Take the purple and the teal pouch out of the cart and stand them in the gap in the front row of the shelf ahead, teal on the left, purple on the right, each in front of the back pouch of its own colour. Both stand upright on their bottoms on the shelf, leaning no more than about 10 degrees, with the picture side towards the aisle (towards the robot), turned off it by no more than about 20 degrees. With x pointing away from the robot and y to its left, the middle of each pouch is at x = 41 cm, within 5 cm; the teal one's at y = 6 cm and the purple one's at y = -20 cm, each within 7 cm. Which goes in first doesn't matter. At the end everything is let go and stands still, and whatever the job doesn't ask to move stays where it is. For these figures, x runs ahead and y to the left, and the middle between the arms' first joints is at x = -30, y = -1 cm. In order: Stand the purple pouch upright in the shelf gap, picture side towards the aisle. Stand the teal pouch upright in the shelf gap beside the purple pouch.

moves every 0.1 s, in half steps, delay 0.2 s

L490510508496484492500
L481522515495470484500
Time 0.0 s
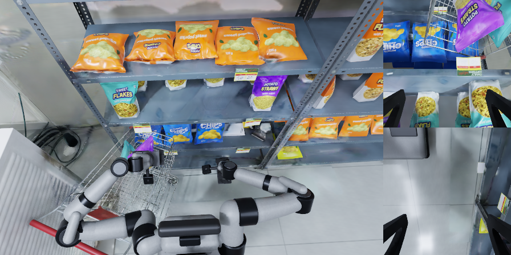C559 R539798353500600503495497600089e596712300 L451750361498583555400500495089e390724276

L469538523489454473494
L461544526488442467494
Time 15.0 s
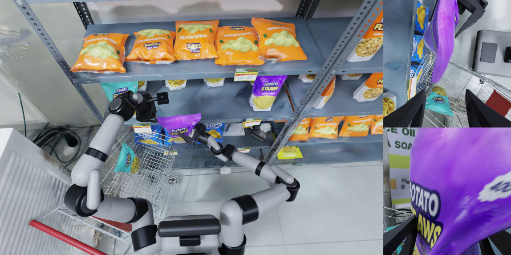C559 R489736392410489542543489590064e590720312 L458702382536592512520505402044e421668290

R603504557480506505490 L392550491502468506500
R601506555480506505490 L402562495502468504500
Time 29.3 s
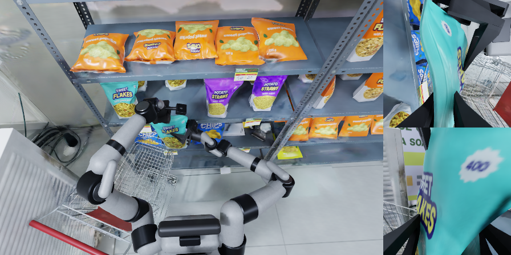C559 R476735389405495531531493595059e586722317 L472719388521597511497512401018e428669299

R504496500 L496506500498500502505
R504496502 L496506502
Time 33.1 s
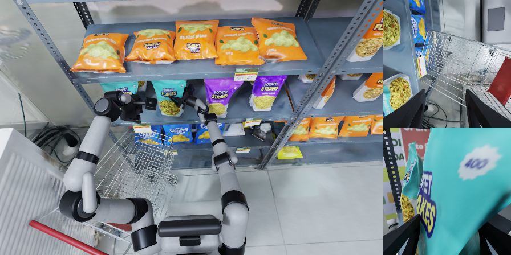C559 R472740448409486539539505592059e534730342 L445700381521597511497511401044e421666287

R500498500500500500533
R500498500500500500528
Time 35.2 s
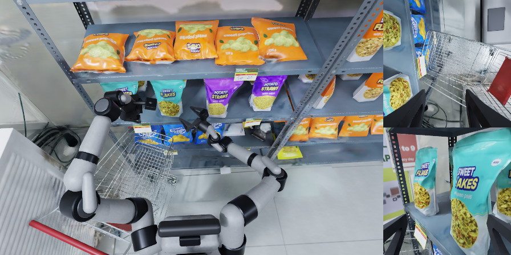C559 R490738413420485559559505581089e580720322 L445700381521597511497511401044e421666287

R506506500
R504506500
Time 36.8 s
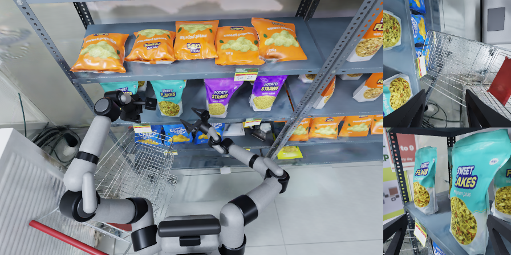C559 R492738412421485560560505580089e582720320 L445700381521597511497511401044e421666287

hold
hold
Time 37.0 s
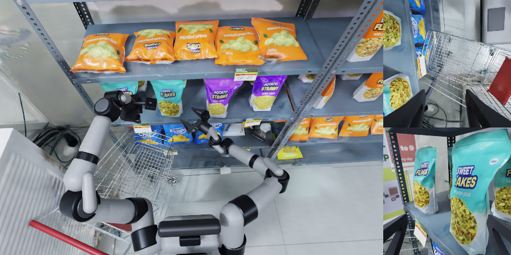C559 R492738412421485560560505580089e582720320 L445700381521597511497511401044e421666287

done
